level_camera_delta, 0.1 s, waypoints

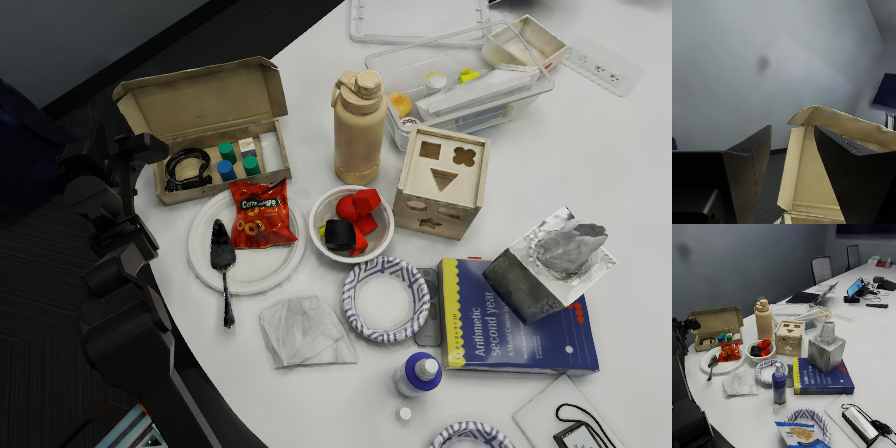R -396 602 482, -18 -16 97, 95 -28 13, 39. Camera 761, 0 90 43, 100 0 0

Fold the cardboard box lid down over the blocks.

R492490517494499467499
